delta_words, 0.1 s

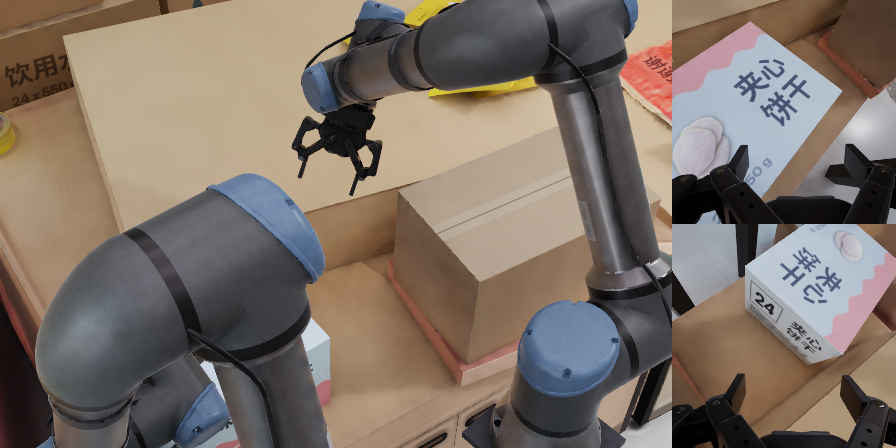R -18 1186 1252, -31 83 -46, -95 -22 23, 87. L -172 1190 911, 26 80 53, 96 -16 -23, 88. Camera 1311, 0 71 70, 100 0 0

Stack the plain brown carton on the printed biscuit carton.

R right 13 up 9 away 6 tipaway 0 close 1 L right 12 up 8 away 7 tipleft 1
